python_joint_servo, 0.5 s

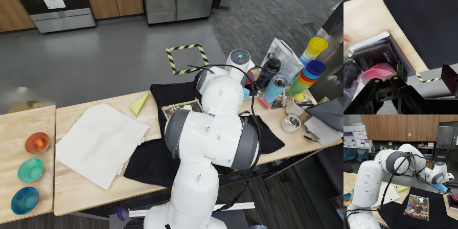R joints -19 22 -9 -111 7 154 -13, 623 -335 207, 30 -19 -93, 35 93 -8, 59. Camera 3 42 1092, 48 -6 -88, -12 -99 0
arm.servo_j([-0.329, 0.377, -0.165, -1.941, 0.114, 2.690, -0.220])
arm.gripper.move(0.059)

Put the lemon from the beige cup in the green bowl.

arm.servo_j([-0.613, 0.419, -0.101, -1.876, 0.328, 2.817, -0.538])
arm.gripper.move(0.058)
